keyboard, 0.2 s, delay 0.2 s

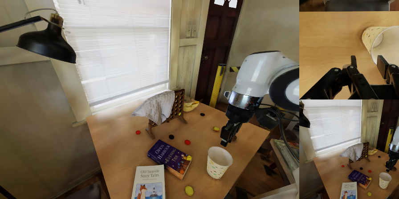R 299 393 336, -11 99 -8, -81 -14 -56, 39. Camera 532, -3 47 88, 100 5 0

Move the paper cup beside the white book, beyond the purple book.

> a2 f15 s1
